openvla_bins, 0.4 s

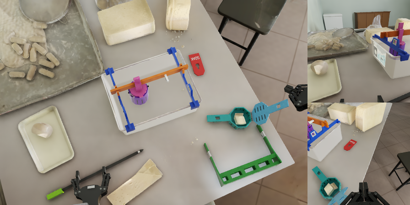R 384 -38 871, -60 -40 70, 71 -67 22, 0. L -185 209 899, -14 -79 60, 99 -14 5, 70. Camera 968, 0 -33 -94

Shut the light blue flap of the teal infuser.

136 146 131 125 128 124 0 128 128 128 128 128 128 255
